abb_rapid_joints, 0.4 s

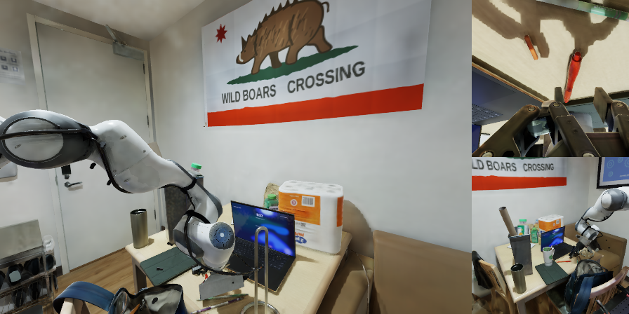R joints -16 41 -2 -106 64 135 -133, 640 -89 58, 31 56 -77, -88 48 0, 38. Camera 211 -619 582, 75 66 -12, 66 -75 -2
MoveAbsJ [-15.8,41.2,-2.4,-105.7,64.4,134.9,-132.5], vmax, fine, tool0;
g_MoveTo 38.0;

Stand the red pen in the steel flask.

MoveAbsJ [-15.7,43.1,-2.0,-104.6,65.1,135.8,-133.0], vmax, fine, tool0;
g_MoveTo 37.4;
